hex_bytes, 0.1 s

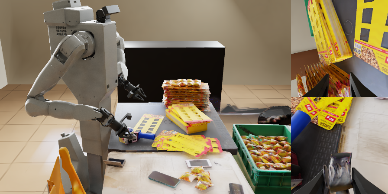R -92 814 1568, 72 68 14, 20 -1 -98, 37. L -12 764 2075, 81 54 -26, -51 84 16, 29. Camera 922, 0 34 94, 100 0 0

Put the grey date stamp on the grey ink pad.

77193B7747207EE8B0A58800800800800800800A96
